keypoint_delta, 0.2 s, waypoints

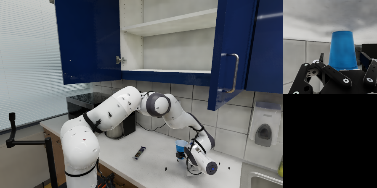R 307 634 942, -14 35 93, -99 2 -16, 87. Camera 696, 0 21 98, 100 0 0

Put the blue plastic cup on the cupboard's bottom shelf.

R496500524503510496502505499
